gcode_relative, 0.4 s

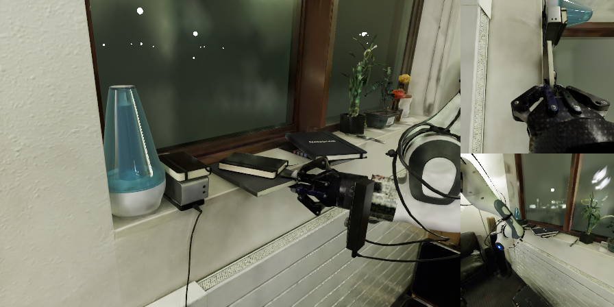R 714 174 8, 92 40 1, 0 -1 100, 13. Camera 317 683 278, 72 -62 -31, -65 -76 0

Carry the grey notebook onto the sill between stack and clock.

G91 G1 X0.0 Y-0.3 Z0.0 A-0.1 B-0.1 C0.2 S0.0
